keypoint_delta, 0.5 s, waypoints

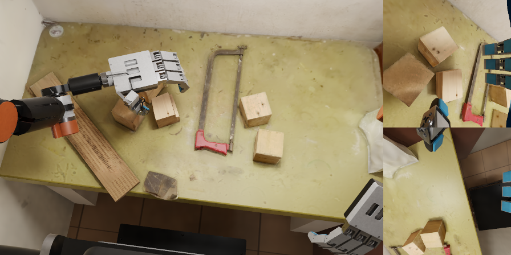R 450 1015 156, 7 84 55, 87 -32 38, 141, tips -102 -34 150, -164 -200 127, -135 -219 125, -105 -236 123. L -110 1036 489, 1 100 9, 69 -7 72, 100, tips -104 48 144, -133 168 143, -102 182 142, -70 191 140. Camera 1167, 0 93 36, 100 0 0

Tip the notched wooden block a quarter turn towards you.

R500500500496501498504499502r500500500 L502525499489501487512499511t500503499i508487501m507488501r508485499
